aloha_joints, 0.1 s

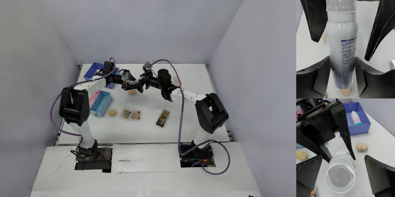R joints 32 101 63 29 -28 -4, 396 39 216, 49 86 -13, 87 -49 1, 86. L joints -13 111 80 -17 70 62, 403 56 172, 0 -97 -24, -96 7 -27, 44. Camera -125 2 855, 52 -3 -86, -3 -100 2
[-0.230, 1.929, 1.390, -0.293, 1.227, 1.079, 0.50, 0.566, 1.771, 1.105, 0.512, -0.483, -0.069, 0.98]

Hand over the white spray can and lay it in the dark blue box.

[-0.219, 1.924, 1.376, -0.269, 1.231, 1.089, 0.00, 0.564, 1.770, 1.102, 0.502, -0.485, -0.065, 1.00]
